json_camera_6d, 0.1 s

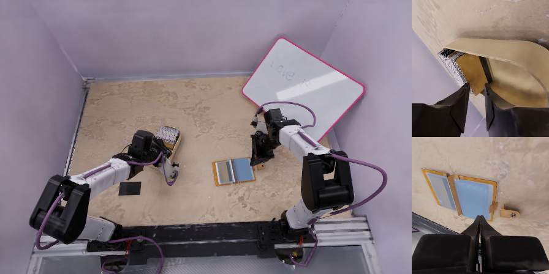R 184 99 949, -37 38 85, 93 8 37, 0. L -188 33 982, 38 -12 92, -51 80 31, 26. Camera 938, -2 -47 -88
{"right": {"position": [0.184, 0.099, 0.949], "rotation": [-0.074, -0.922, 0.380, 0.927, 0.077, 0.366], "gripper": 0.000}, "left": {"position": [-0.188, 0.033, 0.982], "rotation": [0.773, 0.584, -0.249, -0.506, 0.804, 0.313], "gripper": 0.026}}

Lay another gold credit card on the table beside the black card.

{"right": {"position": [0.184, 0.099, 0.949], "rotation": [-0.073, -0.922, 0.381, 0.927, 0.077, 0.366], "gripper": 0.000}, "left": {"position": [-0.190, 0.041, 0.980], "rotation": [0.773, 0.582, -0.254, -0.508, 0.807, 0.301], "gripper": 0.025}}
